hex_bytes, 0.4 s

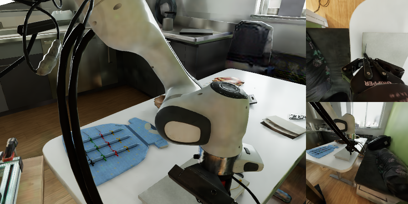R 141 513 406, 0 100 0, -68 0 74, 1. Camera 572, 0 44 90, 100 0 0

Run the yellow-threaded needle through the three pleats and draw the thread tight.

7508192E08087F1BF4FF5
